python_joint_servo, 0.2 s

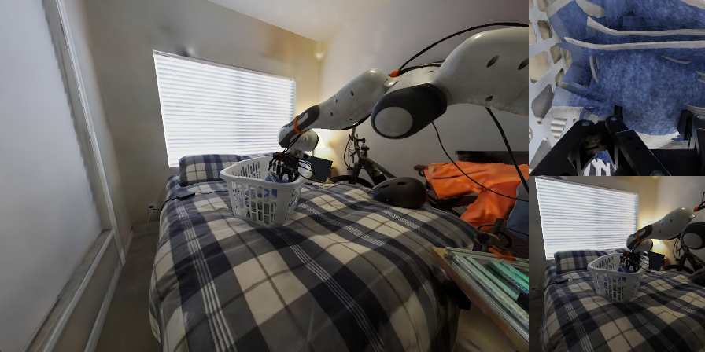R joints -24 67 -33 -56 45 127 50, 642 -544 148, 26 -8 -96, 91 -32 27, 46. Camera 470 332 415, 30 -92 -24, -95 -31 0
arm.servo_j([-0.413, 1.173, -0.583, -0.980, 0.789, 2.209, 0.880])
arm.gripper.move(0.046)

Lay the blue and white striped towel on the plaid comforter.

arm.servo_j([-0.418, 1.188, -0.576, -0.971, 0.789, 2.217, 0.881])
